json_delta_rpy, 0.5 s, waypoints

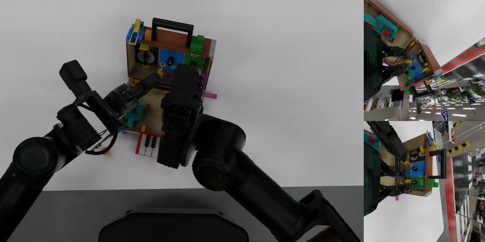R 537 -26 80, 69 -13 -71, -18 -98 1, 15. L 542 55 78, 60 -54 -59, 26 -56 78, 15. Camera 303 -1 843, 17 -1 -98, 2 -100 2

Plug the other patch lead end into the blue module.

{"right": {"position": {"x": 1.1, "y": -0.6, "z": -4.1}, "rotation": {"roll": 0.1, "pitch": 0.2, "yaw": 0.2}, "grip": 0.00}, "left": {"position": {"x": 0.0, "y": -0.1, "z": -0.2}, "grip": 0.00}}
